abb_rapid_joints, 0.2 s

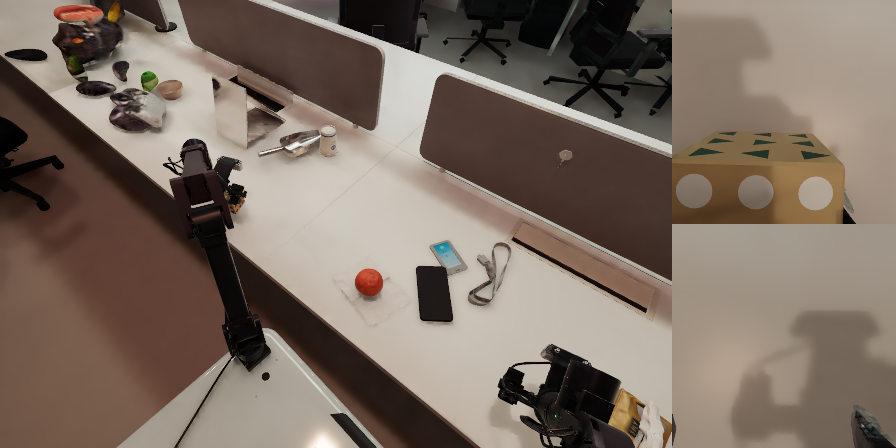R joints 17 77 59 -42 1 1, 323 -211 130, 47 13 -88, 27 -96 0, 87. L joints 67 115 94 -51 18 39, 230 697 77, 35 13 -93, 41 -91 2, 58. Camera -64 -41 868, 45 43 -78, 70 -72 0
T_ROB_R: MoveAbsJ [16.7,76.7,59.1,-41.6,0.6,0.9], vmax, fine, tool0;
T_ROB_R: g_MoveTo 86.5;
T_ROB_L: MoveAbsJ [66.7,115.4,93.9,-50.9,17.9,39.4], vmax, fine, tool0;
T_ROB_L: g_MoveTo 58.4;

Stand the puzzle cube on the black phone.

T_ROB_R: g_MoveTo 87.8;
T_ROB_L: MoveAbsJ [62.0,107.0,91.0,-56.7,18.9,42.1], vmax, fine, tool0;
T_ROB_L: g_MoveTo 17.3;
